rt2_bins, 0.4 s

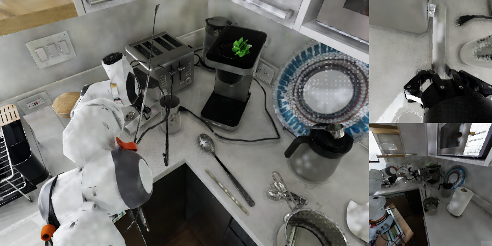R 709 369 36, 22 -9 -97, -38 -92 0, 40. Camera 92 -54 802, 62 23 -75, 35 -94 0

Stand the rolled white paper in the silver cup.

0 123 119 169 135 130 124 139
